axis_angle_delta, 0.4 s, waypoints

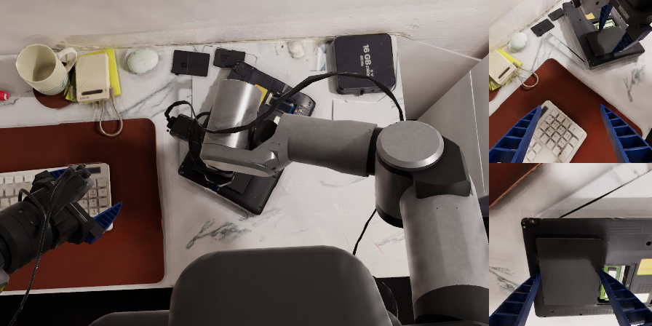R 339 13 55, 4 7 -100, 87 -49 0, 80. L 283 236 146, 45 -50 -74, -74 -67 1, 79. Camera 117 -7 1188, 19 -1 -98, -5 -100 0

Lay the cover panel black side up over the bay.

right position: -0.1 0.0 -0.2; rotation: 0.21 0.96 0.19 0.2; gripper: 7.3
left position: 0.0 0.0 0.0; rotation: -0.48 0.60 0.64 0.1; gripper: 8.0
